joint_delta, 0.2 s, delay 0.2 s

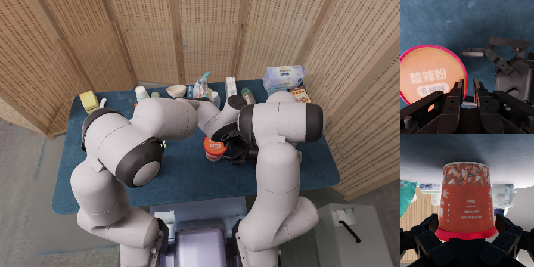R joints 21 29 -37 -150 93 84 -39, 376 -129 89, 25 95 -19, -97 26 1, 85. L joints -16 12 -30 -130 10 140 -83, 375 -133 136, 0 0 -100, -25 -97 0, 15. Camera -119 -16 1117, 49 1 -87, 1 -100 -1

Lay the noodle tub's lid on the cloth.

R500501501502501500500500 L502500499503494495506505
